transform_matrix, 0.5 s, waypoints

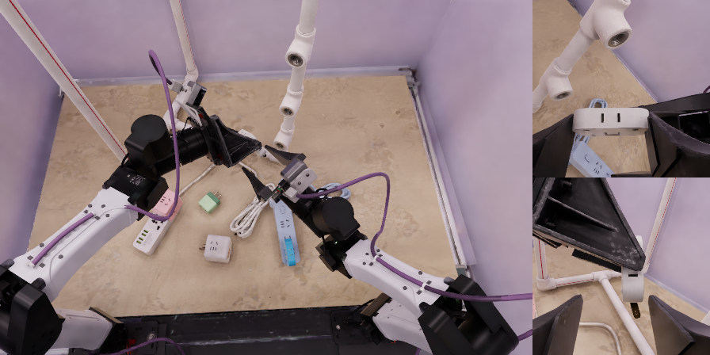R 320 -48 268, 70 67 23, 65 -74 18, 61. L 358 -28 293, 48 -87 -9, -66 -42 62, 65. Camera -9 -49 909, 41 -2 -91, -5 -100 0
right matrix: -0.291 0.648 0.704 0.320 -0.027 -0.741 0.671 -0.048 0.956 0.176 0.234 0.268; gripper: 0.061
left matrix: 0.579 -0.660 0.478 0.358 0.237 -0.424 -0.874 -0.028 0.780 0.619 -0.089 0.293; gripper: 0.065

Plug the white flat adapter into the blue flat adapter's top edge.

right matrix: -0.290 0.643 0.709 0.311 -0.002 -0.741 0.672 -0.041 0.957 0.193 0.216 0.252; gripper: 0.060
left gripper: 0.050
